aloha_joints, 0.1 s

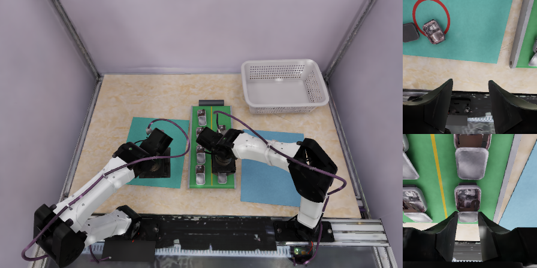R joints 55 105 75 -51 11 52, 206 -24 52, 21 1 -98, 2 -100 -1, 33. L joints -35 62 51 -60 -13 -34, 174 207 120, 38 0 -93, 1 -100 0, 55. Camera -157 25 954, 51 3 -86, 1 -100 -3
[-0.604, 1.075, 0.884, -1.052, -0.226, -0.591, 0.63, 0.954, 1.839, 1.312, -0.893, 0.190, 0.913, 0.38]

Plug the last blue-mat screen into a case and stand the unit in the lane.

[-0.604, 1.075, 0.884, -1.052, -0.226, -0.591, 0.63, 0.951, 1.841, 1.310, -0.902, 0.185, 0.914, 0.25]
